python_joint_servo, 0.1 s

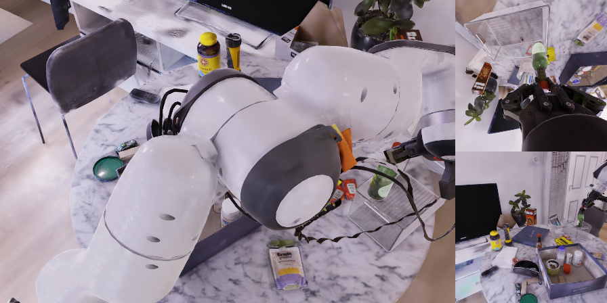R joints -31 32 -11 -91 47 113 -114, 606 -345 282, 37 43 -82, -76 65 1, 26. Camera -121 -228 1039, 60 23 -76, 36 -93 0
arm.servo_j([-0.549, 0.550, -0.196, -1.583, 0.816, 1.977, -1.984])
arm.gripper.move(0.026)

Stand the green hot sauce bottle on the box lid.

arm.servo_j([-0.532, 0.467, -0.200, -1.574, 0.784, 1.940, -1.877])
arm.gripper.move(0.000)
